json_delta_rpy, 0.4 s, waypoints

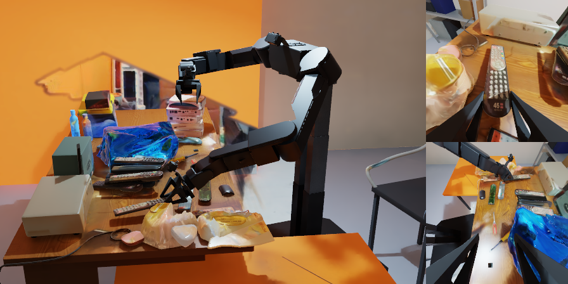R 398 -172 269, 19 74 -65, 97 -25 -1, 62. L 628 258 52, 84 -5 -53, -1 -100 8, 47. Camera 1008 1740 816, -33 -88 -34, -94 35 0

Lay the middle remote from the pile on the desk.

{"right": {"position": {"x": 0.0, "y": 0.0, "z": -0.1}, "grip": 0.64}, "left": {"position": {"x": 10.4, "y": -3.3, "z": -7.6}, "rotation": {"roll": -0.6, "pitch": -1.6, "yaw": 0.0}, "grip": 0.25}}
